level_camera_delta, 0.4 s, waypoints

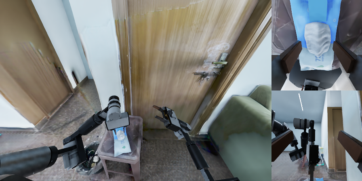R 122 436 391, -84 -54 1, 1 0 100, 74. L -116 613 364, 0 100 0, 96 0 27, 52. Base. Camera 1239, 0 58 82, 100 1 0

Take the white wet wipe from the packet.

R500500500500500500500 L502523500500500500473 B500500500
